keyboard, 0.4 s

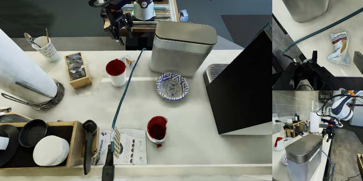R -47 439 508, 37 88 -29, -61 -1 -79, 69. Camera 557, 0 89 46, 100 0 0

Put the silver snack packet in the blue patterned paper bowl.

> a8 f26 s3 k1 e2 l2 z6
